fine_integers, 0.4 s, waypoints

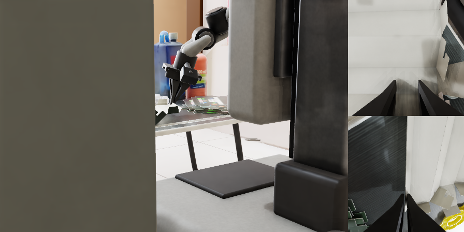R 489 -124 43, 20 22 -95, 38 88 29, 4. L 438 7 15, -24 -62 -74, -92 38 -2, 26. Camera -611 626 247, 81 -56 -18, -57 -82 0
48918,-12388,4255,6144,28963,3972,373,43845,729,1514,13736,-20780,5535,2559

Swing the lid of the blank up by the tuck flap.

49140,-11817,3750,6064,29796,-404,0,43388,788,923,13949,-20719,5302,2560
